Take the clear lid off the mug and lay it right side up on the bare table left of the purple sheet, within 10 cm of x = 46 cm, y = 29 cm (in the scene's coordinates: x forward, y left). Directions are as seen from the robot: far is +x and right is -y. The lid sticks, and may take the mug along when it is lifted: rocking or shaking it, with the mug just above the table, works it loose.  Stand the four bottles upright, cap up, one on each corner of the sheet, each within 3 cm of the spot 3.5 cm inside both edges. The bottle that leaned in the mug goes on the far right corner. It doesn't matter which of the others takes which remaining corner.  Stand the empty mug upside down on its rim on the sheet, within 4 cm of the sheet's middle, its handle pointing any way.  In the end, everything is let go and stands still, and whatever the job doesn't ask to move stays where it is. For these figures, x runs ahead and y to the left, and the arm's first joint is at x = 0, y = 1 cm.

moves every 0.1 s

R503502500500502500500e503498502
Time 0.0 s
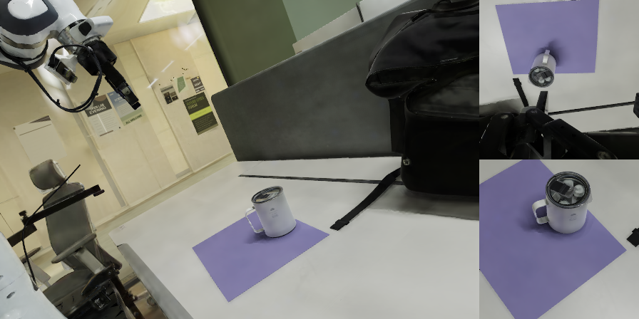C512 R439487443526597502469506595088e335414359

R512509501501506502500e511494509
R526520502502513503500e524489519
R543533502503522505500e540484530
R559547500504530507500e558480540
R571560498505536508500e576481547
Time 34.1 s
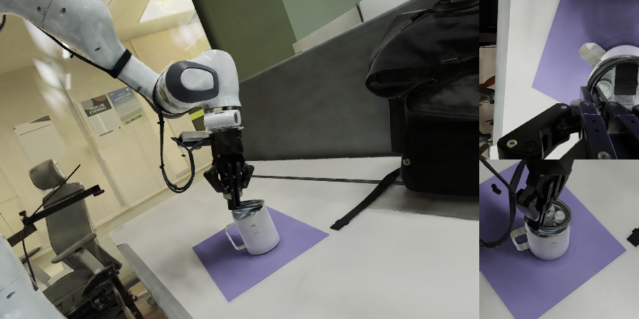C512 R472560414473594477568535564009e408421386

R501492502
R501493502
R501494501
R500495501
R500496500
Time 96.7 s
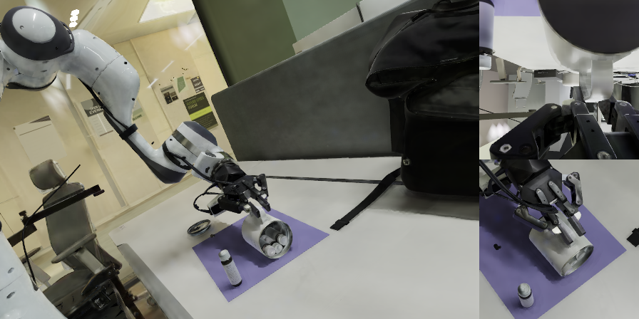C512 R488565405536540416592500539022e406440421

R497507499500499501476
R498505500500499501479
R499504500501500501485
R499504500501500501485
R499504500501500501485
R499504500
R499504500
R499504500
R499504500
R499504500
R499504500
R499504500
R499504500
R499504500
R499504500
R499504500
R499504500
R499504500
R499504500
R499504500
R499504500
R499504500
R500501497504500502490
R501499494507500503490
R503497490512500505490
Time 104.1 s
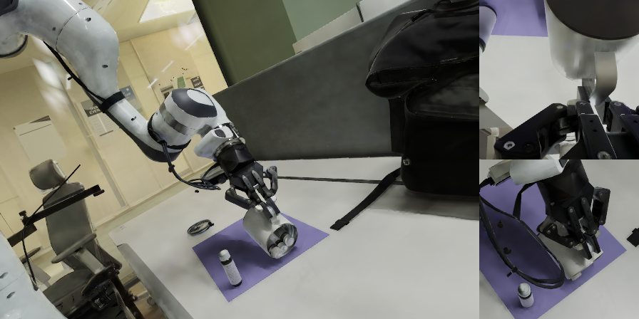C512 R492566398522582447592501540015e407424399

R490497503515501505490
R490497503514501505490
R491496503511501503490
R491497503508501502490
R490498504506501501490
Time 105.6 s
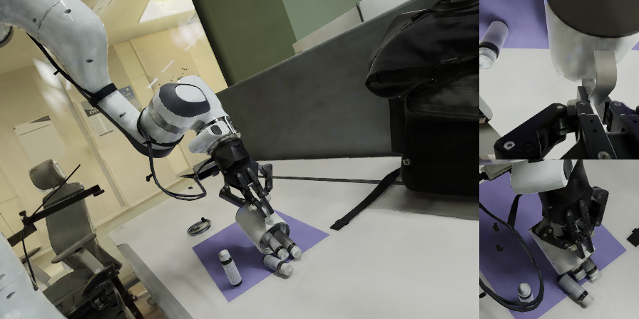C512 R489565399518589458592500539015e405420393

R502502500
R502502500
R502502500
R502502500
R500502504501500501490
R498502508
R495502513503500501490
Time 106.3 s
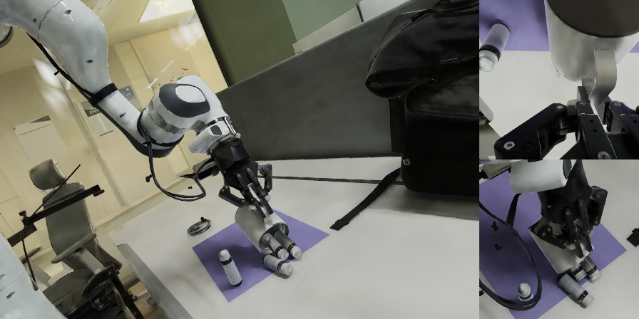C512 R489565400517590459592500539015e405420393

R494502516504500501490
R493502517504500502490
R492501517504500502490
R494500512503500501490
R495499510503500501490
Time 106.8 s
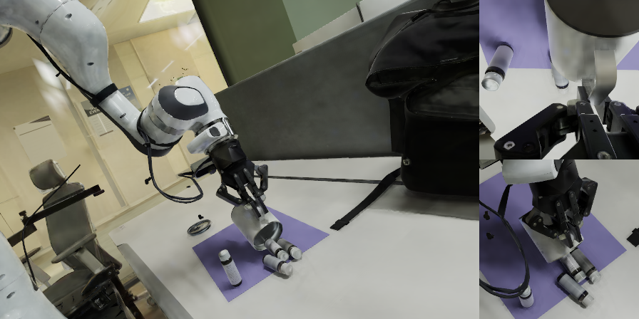C512 R486566406515592463592501539015e404420394

R495498509
R495498509503500501490
R495498508
R495497508
R495497508503500500490
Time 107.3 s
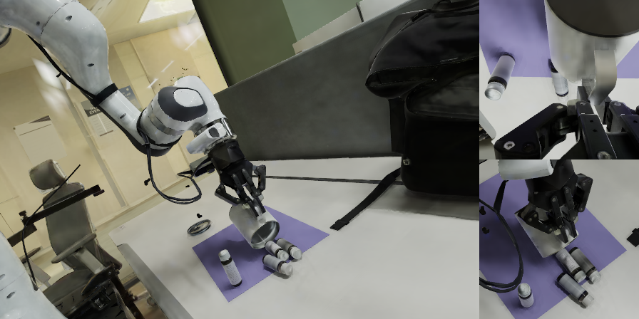C512 R485567409514592465592501539015e404421394

R495497508
R496497505
R496496502
R497496501
R497496500
R497496500
R497496500
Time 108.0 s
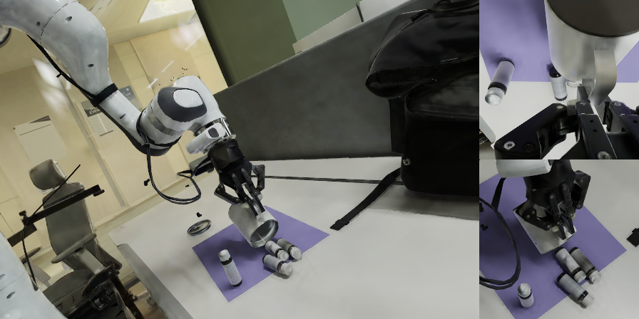C512 R484567411514593466592500539015e404420394

R497496500
R497497500
R498498500
hold
hold
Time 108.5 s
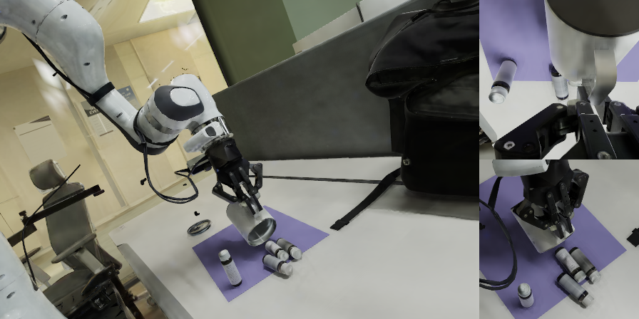C512 R483566411514593467592500539015e403420393

hold
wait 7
R499505502506500503490
R497508504511500505490
R494512505517500508490
R492514505521499509490
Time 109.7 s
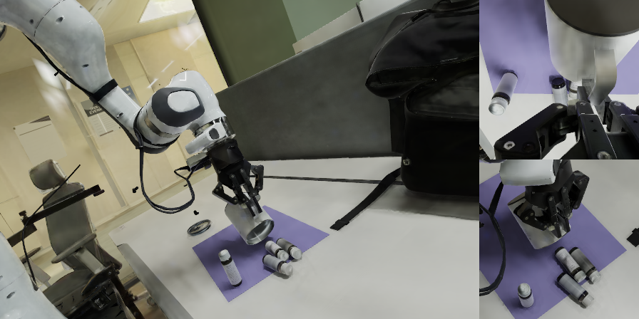C512 R482568413509597479592500539015e405420391

R491516507523499510490
R490517508524499510490
R490519511524499510490
R490522514524499510490
R491524515524500510490
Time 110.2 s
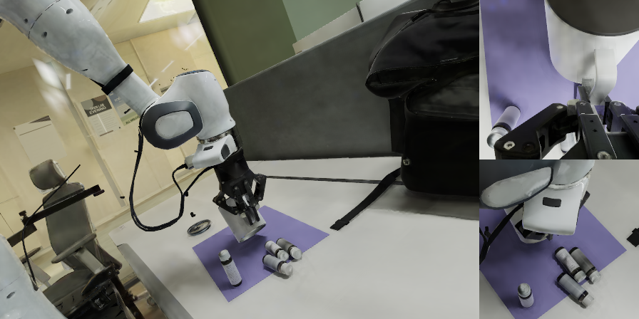C512 R479573415495599511592500539015e410421381

R492526516524500510490
R495528515525500511490
R498527515524500511490
R500522513519500509490
R501520513517500509490
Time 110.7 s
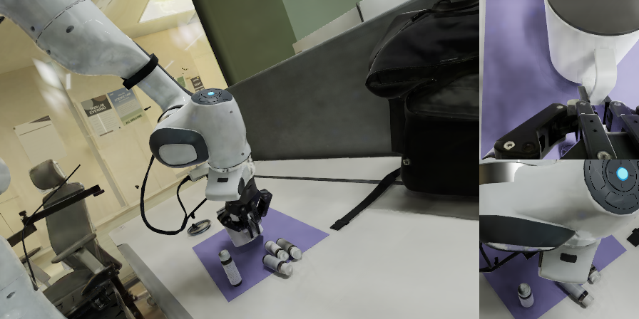C512 R476580417486592536592498539015e420427368

R500517515515500508490
R499515515513499508490
R499514514512499508490
R499513512511500507490
R498513511510500507490
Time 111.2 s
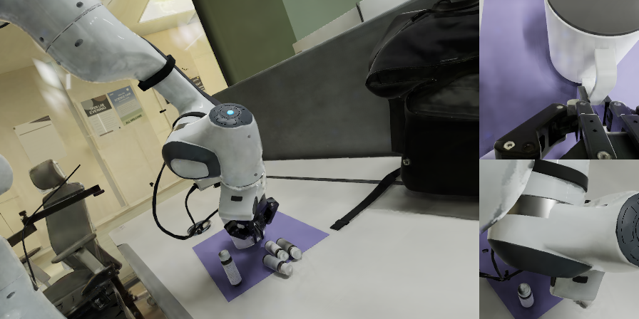C512 R477584418481586548592498539015e426434361

R498514510509500506490
R498512510507500506490
R497510510505500505490
R497508510503500504490
R497507509502500504490
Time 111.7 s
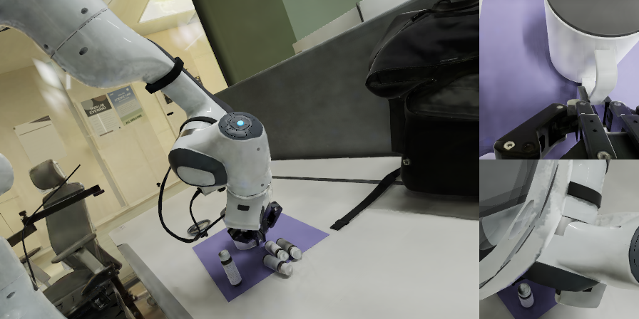C512 R477586419480583552592498539015e428437357

R496506509502500504490
R496506508502500504490
R497505507501500503490
R498504505501501502519
R498502503500501502519
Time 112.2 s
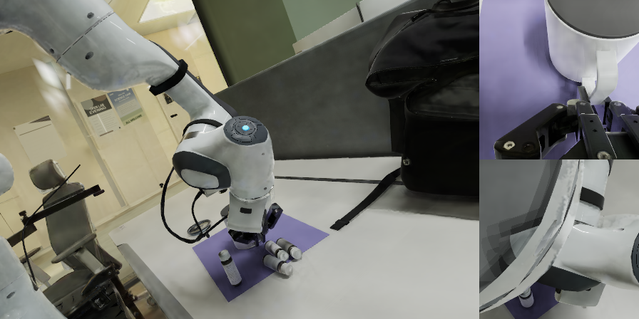C512 R476587421478581554592499540019e429439357

R498502501499501501519
R499501500499501501510
hold
R501499497
R501499497
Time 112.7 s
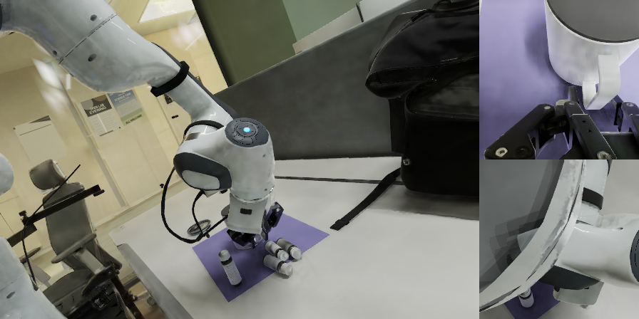C512 R476588421477581554592500539033e430439357

R500499497
R500499497
R500499497
R500499497
R500499498
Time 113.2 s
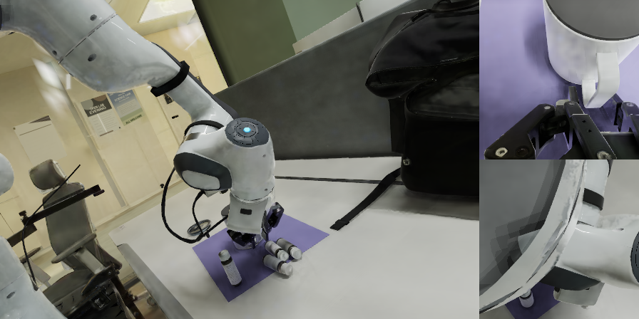C512 R476588421477581554592500539033e430439357

R499499498
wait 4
R498500500
R498500499
R498500499
hold
hold
hold
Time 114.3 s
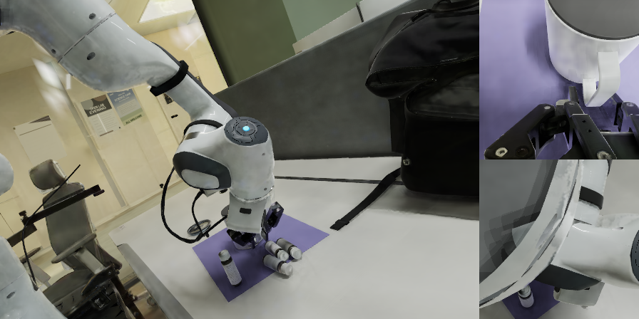C512 R476587421477581554592500539033e429438357

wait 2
R501494498
R501489497
R505476488
R508466479
R516470468503500501506
R522478461505501502506
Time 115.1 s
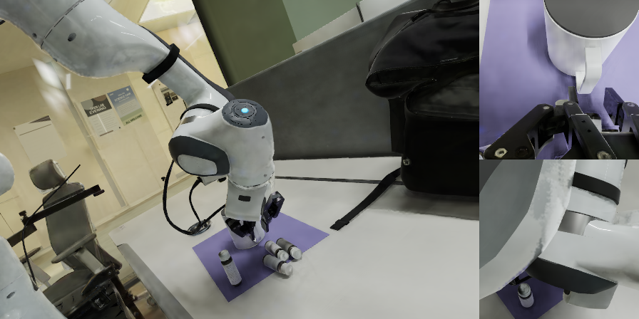C512 R479579415477581554592500538037e425434357

R525489460507501503500
R521497471507500502500
R521503478508499502500
R521507485508498501500
R521510488509498501500
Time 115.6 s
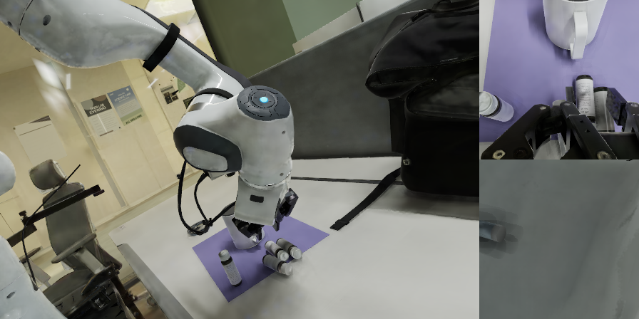C512 R485576404476577559594502535040e424435351

R521510489508498501500
R519510490508498500500
R517510491507498500500
R513509494506498499500
R512508495506498499500
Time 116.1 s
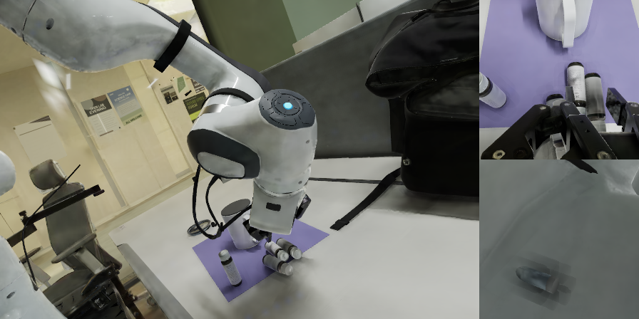C512 R489576400475574562594502535040e427439348

R511508495506498499500
R512507493506498500500
R512508492505498500500
R511508494505498499500
R509508496504498499500
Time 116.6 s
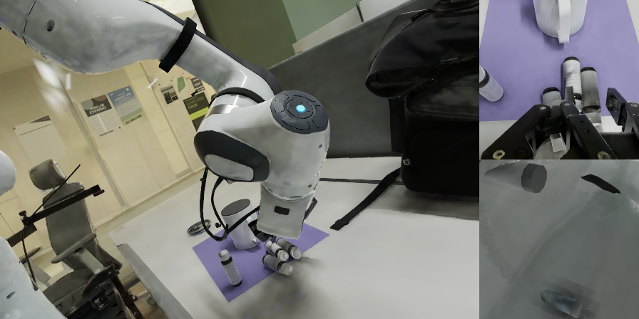C512 R491577398475572564594502534040e428441346

R506508499504498499500
R505507499504498498500
R505507499503498498500
R505507499503498498500
R505506499503498499500
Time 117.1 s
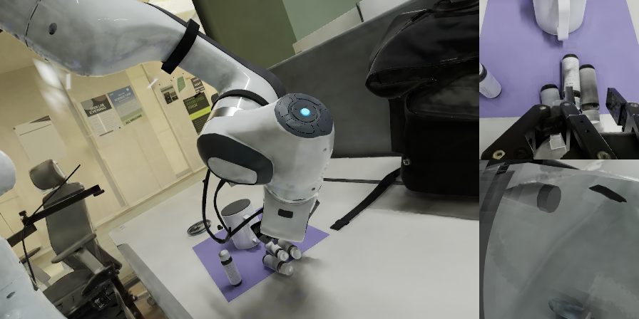C512 R492578398474572565594501535040e428442345

R504504500503499499500
R503502501
R502500502
R500498503
R499497502
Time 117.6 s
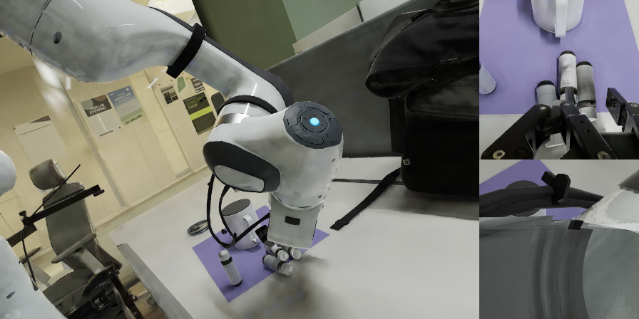C512 R493579398475570567593499536040e429445343

R499498501
R499498499
R498499498
R498499498
R498499499
R498499499
R498499499
R502501499504499503494
R506504499509498504494
R511510499512497506500
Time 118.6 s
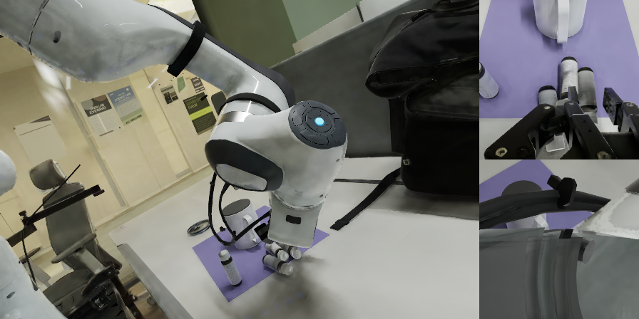C512 R493577398472567569593501538034e430446342

R516519499515498506500
R514527503512498504500
R510530507509499502500
R506528512505499501500
R503521515503499500500
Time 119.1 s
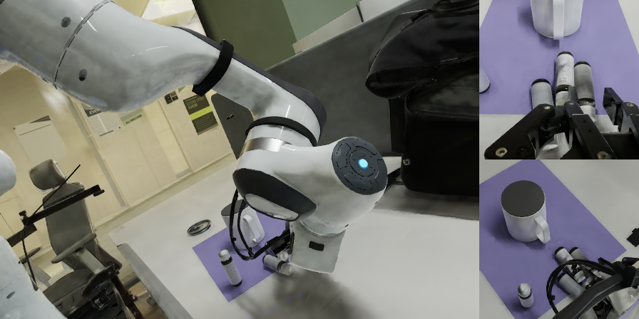C512 R494583399468558575592501539034e434457338

R503514514
R505511514
R506511513
R506513513
R507513511
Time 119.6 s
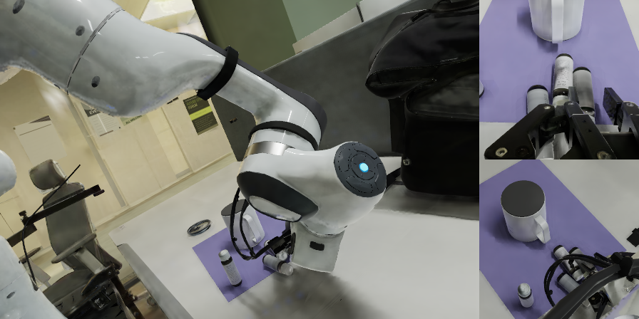C512 R494584402466557575592501540034e435458339

R508514512
R508515512
R508515513
R508514511
R507513509
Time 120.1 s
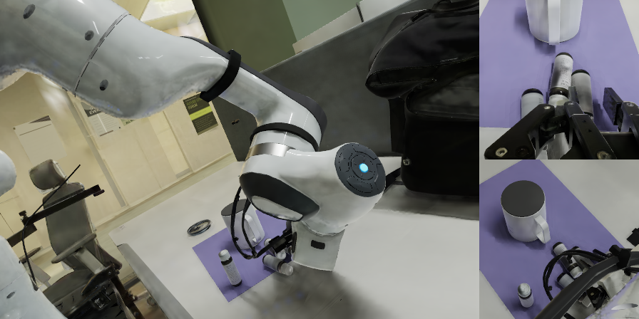C512 R494585404466557575591501541034e436459340

R507512507
R507512506
R507511505
R507511505
R507510505500502499466
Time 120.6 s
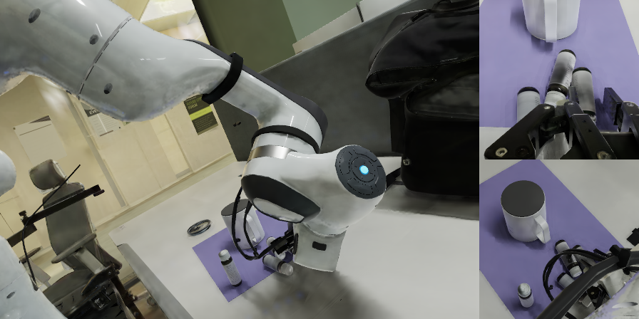C512 R495587405467557575592500540032e437460340

R505507504500502500466
R503503503500501500469
R502500501500501500477
R501500500500501500478
R501500500500501500478
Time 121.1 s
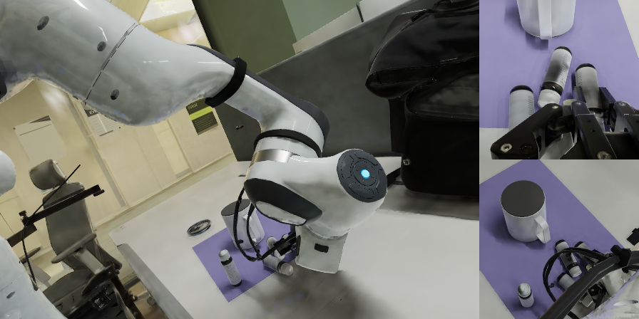C512 R496588406468557575592500540022e437462341

hold
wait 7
R499494499
R499488499
R501475502496499499490
R502462505493499497490
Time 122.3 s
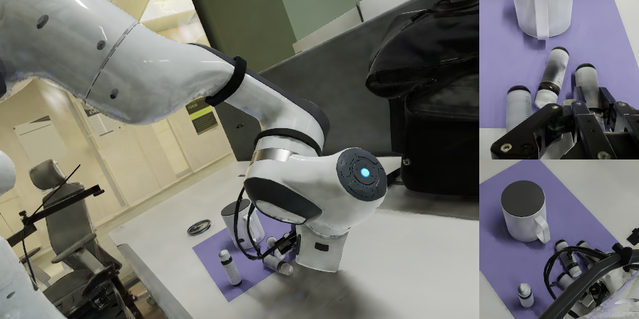C512 R497587406469558575592499539022e437460342

R504457516486498495490
R504458527480498493490
R501464536476497491490
R497471539473497491490
R493478538472497491490
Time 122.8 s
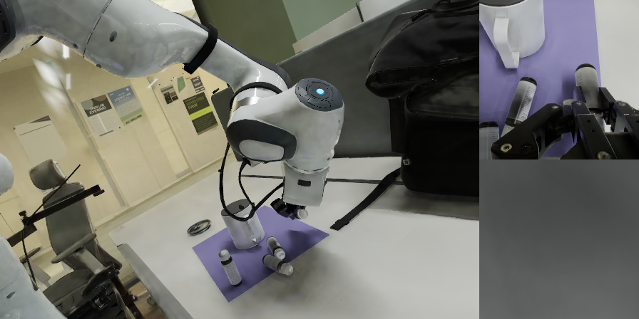C512 R503577419476576560592498540022e434447355

R491482533472497490490
R490486529472497490490
R490487527473497490490
R489488528473497489490
R489489529473498489490
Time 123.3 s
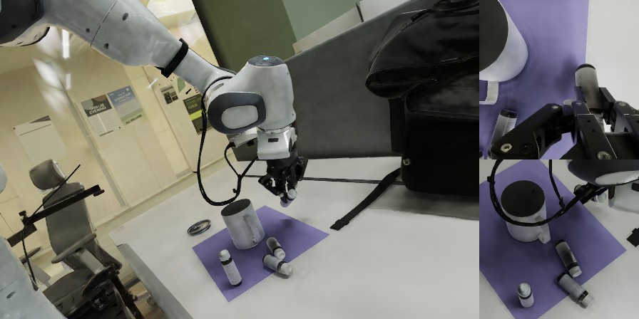C512 R503574434484592535590499543022e430438374

R486490529473498488490
R485491529474498488490
R483492528474498488490
R482493527475498487490
R481494527475499487490
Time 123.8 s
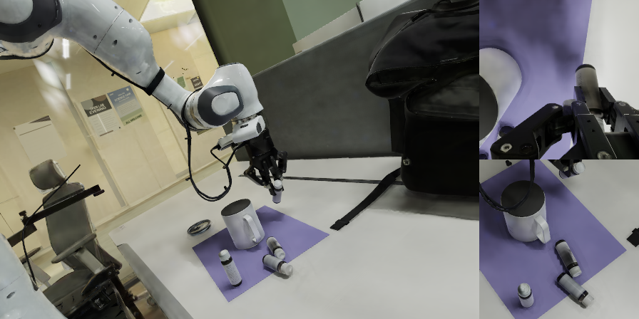C512 R497573450500600501588500547022e421435397

R481495527475499487490
R480496525475499487490
R480498524474499487490
R481501522474499487490
R481506522474499487490
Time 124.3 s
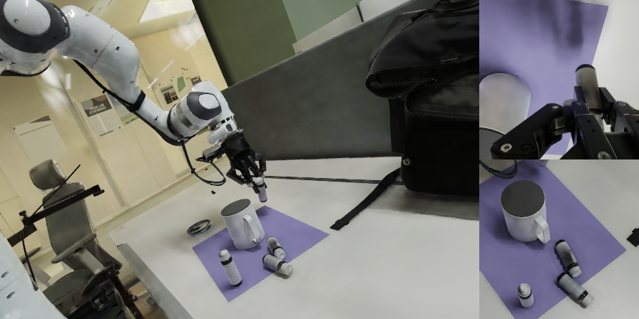C512 R488572462514596476587500549022e411436413

R491506513481499490490
R493509510482499490490
R496510505483500490490
R496510504483500491490
R498507503487500493490
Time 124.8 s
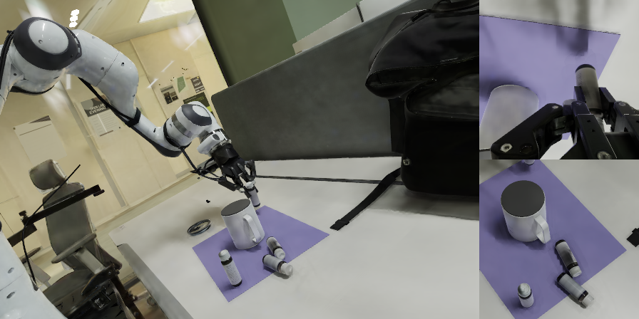C512 R480576470525586456586500550022e405443425

R501509501490500494490
R504509498492500495490
R506509495493500496490
R505508495494500497490
R505506495495500497490
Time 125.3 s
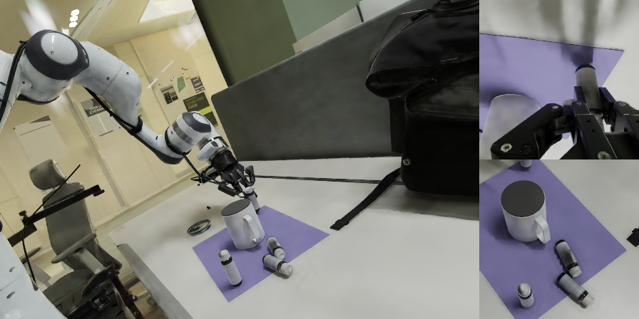C512 R478580471528583452586500551022e404448430

R505505495495500497490
R505505494496500497490
R505506494496500498490
R505505494496500498490
R505503494496499498490
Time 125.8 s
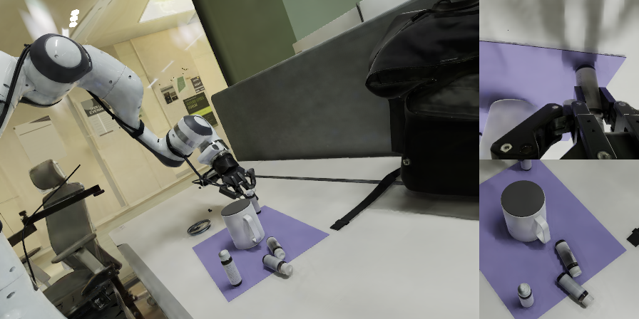C512 R478582472528582451586500550022e405450431

R505502494496499498490
R505502494497499498490
R505502494497500498490
R505502494497500498490
R504502494497500499490
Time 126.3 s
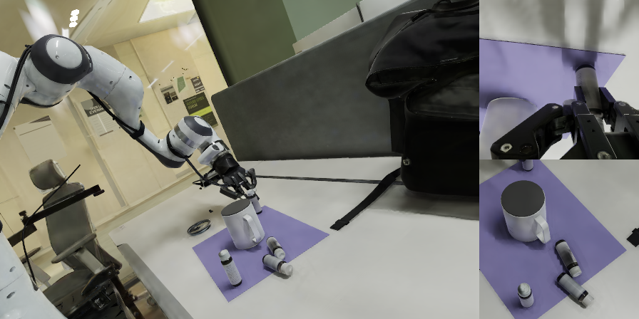C512 R479582471530581450586500551022e405450431

R502502496
R501502497
R500502498
R499502499
R499502499
R498502500
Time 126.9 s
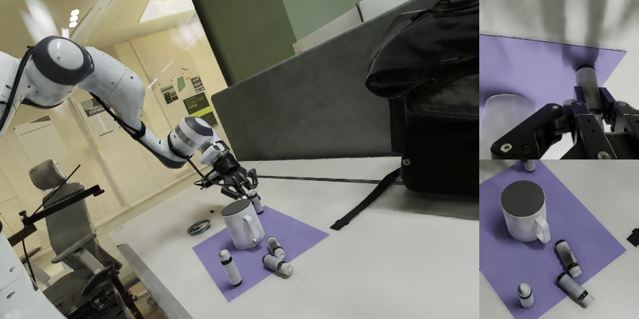C512 R480582470531580448586500551022e405451431

R498502500
R498502500
R498502500
R498502500
R498502500
R498502500500500500520
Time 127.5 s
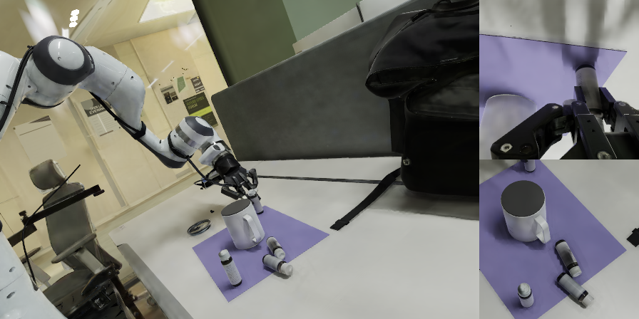C512 R480582470530580449586500551022e405451431

R498502500500500500520
R498502500500500500520
R500499501501500500512
R502494502
R504492503
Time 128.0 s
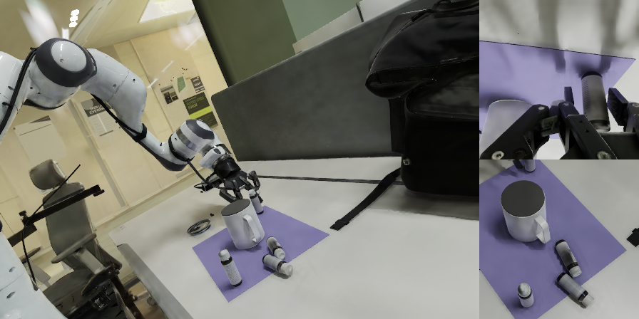C512 R479585469529580448586501551042e406452431

R503492503
R502493502
R501494501
R500497499
R499499498
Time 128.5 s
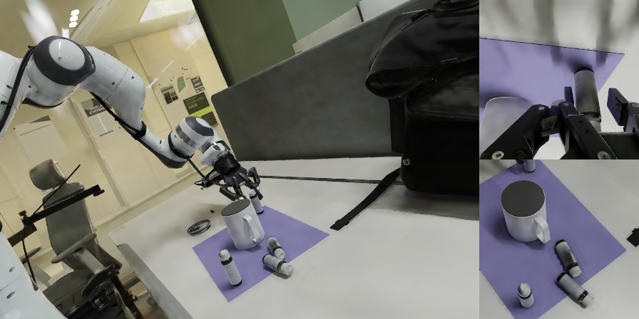C512 R480582471530581449586500551042e406451431

R498501497
R498501497
R498501498
R499500498
hold
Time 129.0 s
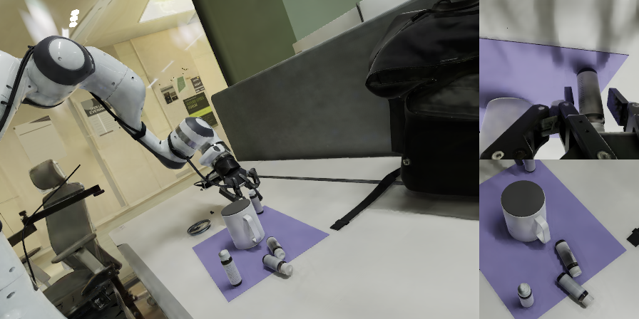C512 R480583470530581449586500551042e405451431

hold
hold
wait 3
R499494503
R498487505
R495469506504500503500
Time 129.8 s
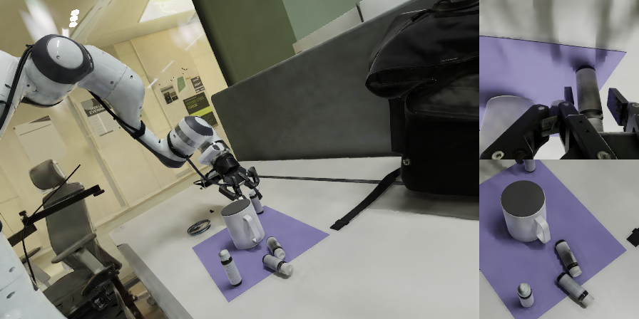C512 R480582470530581449586500551042e405450431

R491453506508500506500
R489445490515500510500
R488442474520500514500
R490454458521500515500
R491466449520500514500
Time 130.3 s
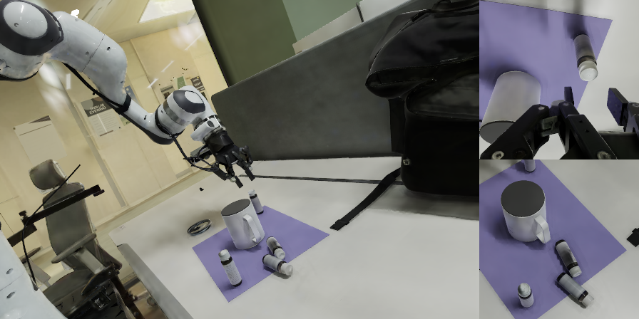C512 R480564466521592466586499551042e403433416

R490478450518499513500
R489488452517499512500
R490492455517499512500
R492494457517499511500
R495495457517499510500
